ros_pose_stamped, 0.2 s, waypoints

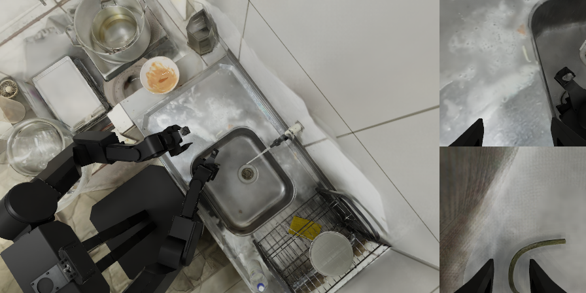R 470 33 16, 26 13 -96, 44 -90 0, 30. L 464 165 257, 64 -10 -76, -16 -99 0, 56. Camera 489 -26 1287, 6 8 -99, 81 -58 0
right_pose: {position: {x: 0.4697, y: 0.0334, z: 0.0158}, orientation: {x: -0.964, y: -0.224, z: -0.141, w: 0.033}}
right_gripper: {position: 0.0300}
left_pose: {position: {x: 0.4641, y: 0.1649, z: 0.2574}, orientation: {x: 0.936, y: -0.076, z: 0.343, w: 0.026}}
left_gripper: {position: 0.0561}

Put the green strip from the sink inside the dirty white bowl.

right_pose: {position: {x: 0.4662, y: 0.0321, z: 0.0109}, orientation: {x: -0.964, y: -0.227, z: -0.138, w: 0.030}}
right_gripper: {position: 0.0298}
left_gripper: {position: 0.0565}
